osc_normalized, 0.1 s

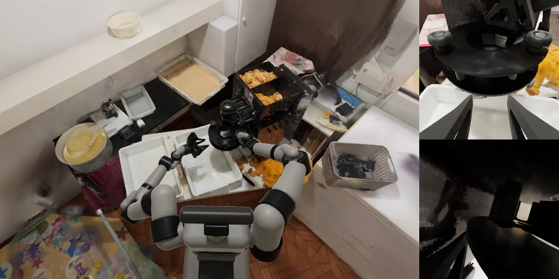R 617 -120 307, 91 1 -40, -16 93 -32, 47. L 516 68 262, 49 -84 -23, -86 -51 0, 39. Camera -146 0 1324, 54 4 -84, 3 -100 -2

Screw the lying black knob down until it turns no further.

[0.000, 0.000, 0.006, -0.001, -0.004, 0.049, -0.07, 0.000, 0.000, 0.000, 0.000, 0.000, 0.000, 0.11]
